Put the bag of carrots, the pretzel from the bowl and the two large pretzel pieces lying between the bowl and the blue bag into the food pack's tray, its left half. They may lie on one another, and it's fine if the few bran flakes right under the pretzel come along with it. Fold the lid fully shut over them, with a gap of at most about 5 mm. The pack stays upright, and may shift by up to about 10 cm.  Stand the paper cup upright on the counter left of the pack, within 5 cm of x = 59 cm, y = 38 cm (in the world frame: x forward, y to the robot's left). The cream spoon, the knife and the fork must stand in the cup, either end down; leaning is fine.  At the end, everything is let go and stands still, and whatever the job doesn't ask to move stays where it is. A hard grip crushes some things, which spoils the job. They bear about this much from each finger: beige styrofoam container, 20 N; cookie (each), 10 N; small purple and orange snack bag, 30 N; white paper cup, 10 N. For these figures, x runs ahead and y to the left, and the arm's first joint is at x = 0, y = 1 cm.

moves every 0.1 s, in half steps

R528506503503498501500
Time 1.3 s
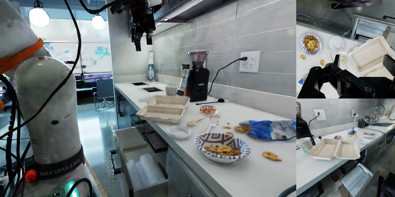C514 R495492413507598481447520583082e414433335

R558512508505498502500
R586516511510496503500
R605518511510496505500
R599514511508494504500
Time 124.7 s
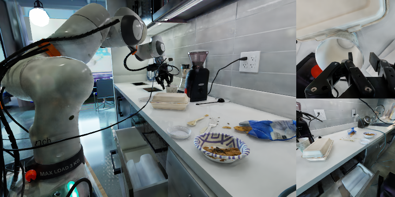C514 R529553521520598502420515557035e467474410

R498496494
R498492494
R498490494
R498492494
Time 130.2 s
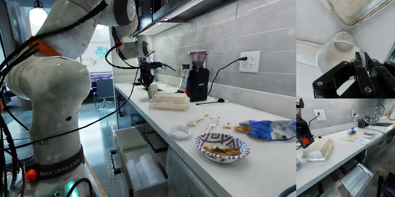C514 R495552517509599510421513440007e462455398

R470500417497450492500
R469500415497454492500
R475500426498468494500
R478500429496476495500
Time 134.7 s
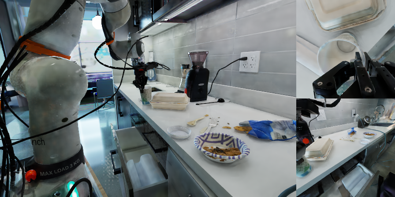C514 R487552499508599513443515419008e458443383

R499500498498498501520
R500472494498498501518
R498444488498500501509
R513432470494510500500
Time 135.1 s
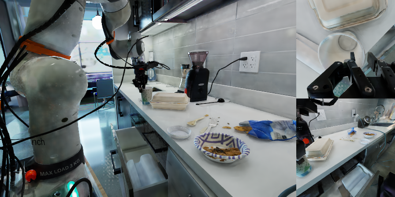C514 R487550500508599513444515419028e458442383

R527426450492522501500
R548444431487532500500
R561466420484542501500
R554482429485538501500
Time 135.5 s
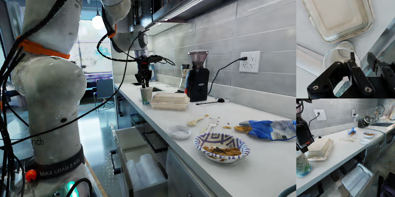C514 R494543493508599507434511426028e457440380

R556492428485542501500
R558494428484544501500
R550492435485540501500
R555490433485542501500
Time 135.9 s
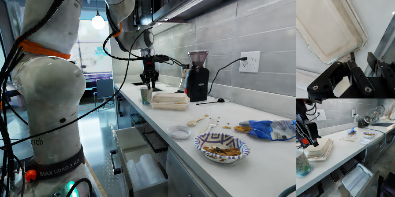C514 R502544484507600499422505438028e458440379

R559492431485546501500
R549492439487540500500
R555494437486542503500
R558494436484544503500
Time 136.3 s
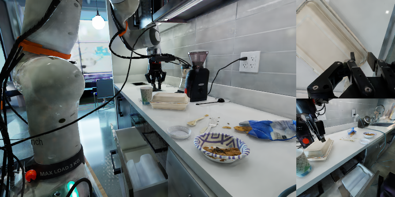C514 R511544476506599492412501453028e460440378

R551496445486540503500
R557498443485542501500
R558500442484546501500
R550500449485540501500
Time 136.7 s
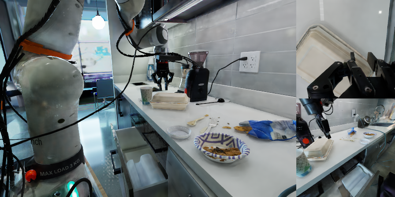C514 R520544467502599484405497469028e463441378

R556500447486542503500
R560500441484546503500
R552498448486542503500
R558498446485542501500
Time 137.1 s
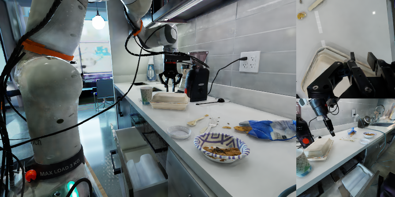C514 R528545459498598479401495487028e467443379

R561500443484546501500
R551498451485540501500
R556500447484542501500
R559500444484546501500
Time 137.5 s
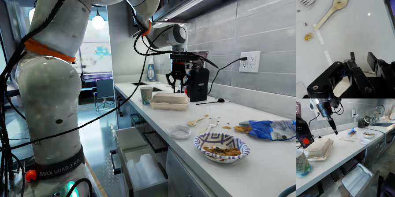C514 R537546451492596473400493505028e471446379

R552498453485542501500
R558498448485544501500
R562498445484546501500
R553498452484540501500
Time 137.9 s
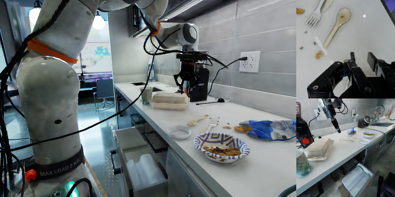C514 R545546443486594469403493524028e476450380

R557502449484544503500
R560506448482548502500
R549504458485540501500
R550520460484544501500
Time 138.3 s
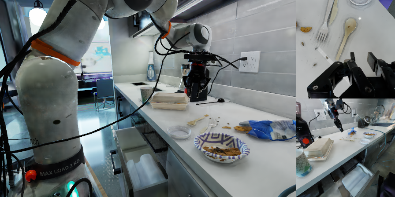C514 R553548436478592467409494541028e482455382

R545530464482546502500
R533526474484540501500
R527534480485536501500
R521534487485534501500
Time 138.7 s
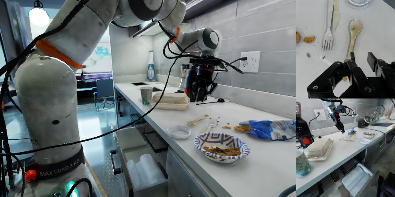C514 R558553431471590466417495556028e488461383

R515530489487532498500
R513526489487528498500
R511518490489522499500
R508512491489520499500
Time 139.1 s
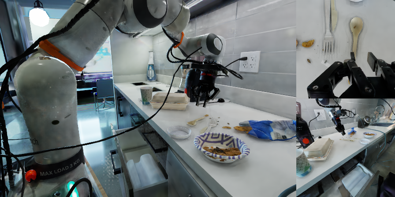C514 R559559430468588466423496564028e491466385

R508508493491518499500
R506508494491518499500
R506508492491518499500
R505510490491518499500
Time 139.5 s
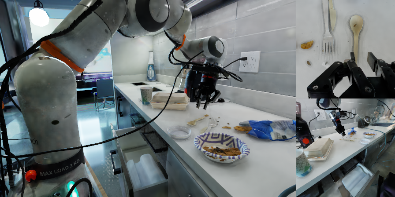C514 R560562430466588466426497567028e492468385

R505506490491516499500
R504500492491514499500
R502494493493512498500
R501492496493510498500
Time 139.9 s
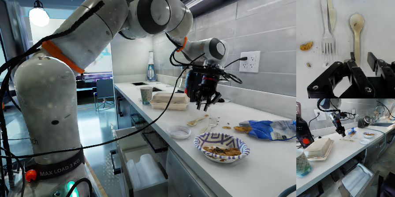C514 R560563430465587466428498570028e493470386

R500490494493508498500
R500490494493508498500
R502492495495506498500
R501496497
